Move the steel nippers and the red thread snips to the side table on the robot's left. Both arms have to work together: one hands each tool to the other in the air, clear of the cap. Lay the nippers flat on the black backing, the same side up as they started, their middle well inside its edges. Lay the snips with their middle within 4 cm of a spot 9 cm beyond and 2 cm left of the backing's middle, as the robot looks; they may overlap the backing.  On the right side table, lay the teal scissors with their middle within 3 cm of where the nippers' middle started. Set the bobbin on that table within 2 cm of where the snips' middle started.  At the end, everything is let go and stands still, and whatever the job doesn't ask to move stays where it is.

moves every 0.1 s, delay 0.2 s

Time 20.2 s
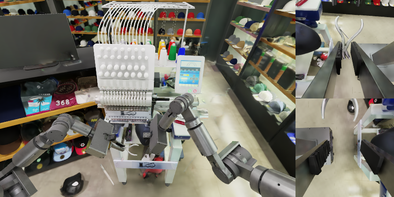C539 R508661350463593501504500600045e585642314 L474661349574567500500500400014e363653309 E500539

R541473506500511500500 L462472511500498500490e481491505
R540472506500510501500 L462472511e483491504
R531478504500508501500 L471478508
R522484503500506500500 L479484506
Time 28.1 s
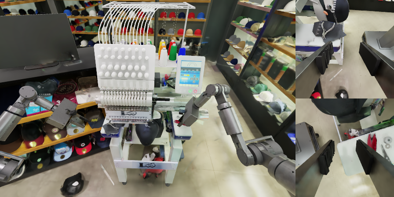C539 R556670398464593511531501595035e615641329 L413663389574567499499500400044e341639316 E500539

R526517517e513498502
R510507505e505499502
hold
hold
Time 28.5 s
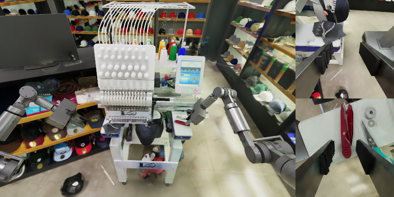C539 R574682413464593513535500594035e625640331 L413663389574567499499500400044e341639316 E500539

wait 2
R501506501500501499500
R502512501
R501508500
R501507500
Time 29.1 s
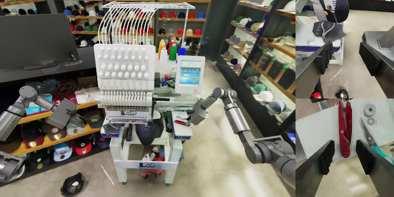C539 R574683413465593514535500594035e625640331 L413663389574567499499500400044e341639316 E500539

R500510500
R500509499
R500506499
R500503500499500500465
